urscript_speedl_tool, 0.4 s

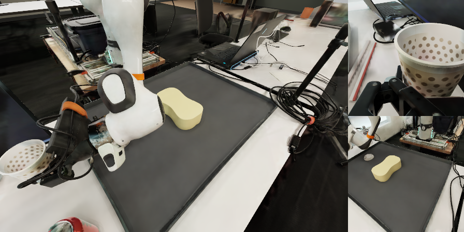R -339 347 157, -90 29 -31, -32 1 95, 75. Camera 473, 1 72 70, 100 -1 0

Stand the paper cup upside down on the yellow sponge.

speedl(in_tool([0.001, 0.000, -0.001, 0.00, 0.00, 0.00]), a=5)
rq_move(40)
